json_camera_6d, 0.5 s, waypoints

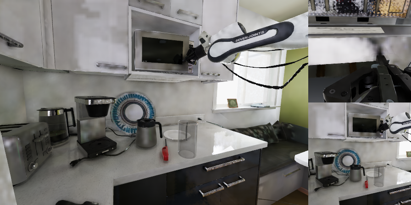R 219 -302 789, -54 12 83, 10 99 -8, 0. Camera 368, 1 -100 -9
{"arm": {"position": [0.219, -0.302, 0.789], "rotation": [0.834, -0.046, 0.551, 0.105, 0.992, -0.076], "gripper": 0.000}}

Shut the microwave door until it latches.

{"arm": {"position": [0.213, -0.315, 0.840], "rotation": [0.838, -0.042, 0.544, 0.071, 0.997, -0.032], "gripper": 0.000}}
